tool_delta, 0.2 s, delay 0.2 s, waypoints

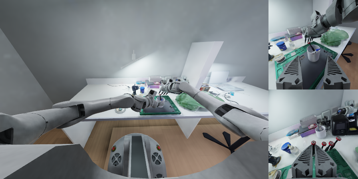R 330 459 796, 0 55 83, 95 27 -18, 7. L 214 450 556, 57 50 65, 75 0 -66, 117. Base. Camera 577, 0 50 87, 100 0 0

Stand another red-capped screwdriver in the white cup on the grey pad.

R531479464500500500493 L501499499498500500501 B500500500
